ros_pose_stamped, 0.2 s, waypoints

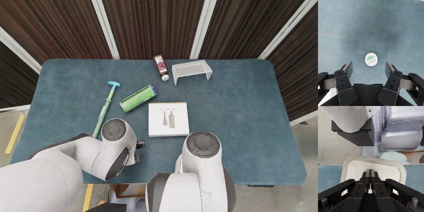R 215 -143 187, -24 -12 -96, -2 99 -12, 1. L 346 120 64, 0 0 -100, -19 98 0, 61. Camera 223 -17 863, 39 2 -92, 4 -100 -1
right_pose: {position: {x: 0.2154, y: -0.1428, z: 0.1874}, orientation: {x: 0.004, y: -0.991, z: 0.060, w: 0.123}}
right_gripper: {position: 0.0014}
left_pose: {position: {x: 0.3460, y: 0.1202, z: 0.0640}, orientation: {x: -0.096, y: 0.995, z: 0.002, w: 0.001}}
left_gripper: {position: 0.0609}

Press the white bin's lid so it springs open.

right_pose: {position: {x: 0.2165, y: -0.1428, z: 0.1824}, orientation: {x: 0.004, y: -0.991, z: 0.060, w: 0.122}}
right_gripper: {position: 0.0003}
left_pose: {position: {x: 0.3460, y: 0.1201, z: 0.0640}, orientation: {x: -0.096, y: 0.995, z: 0.002, w: 0.001}}
left_gripper: {position: 0.0610}
